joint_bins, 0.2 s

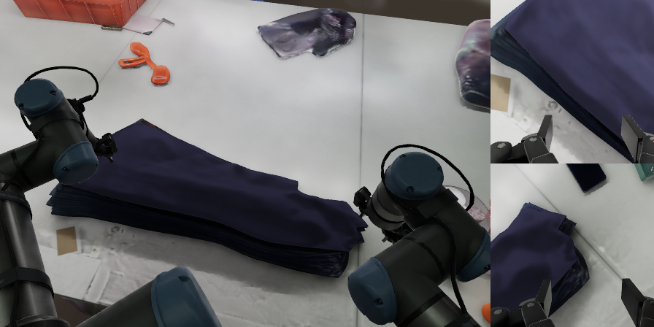R joints -47 -67 -117 -79 76 84, 391 -199 292, 26 -9 -96, -65 -75 -11, 66. L joints -43 -73 -114 -69 84 4, 406 508 296, 24 11 -96, 66 -75 8, 66. Camera -47 4 1007, 60 14 -79, 23 -97 0

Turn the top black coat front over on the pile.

130 124 128 130 130 137 169 129 124 128 131 129 123 169
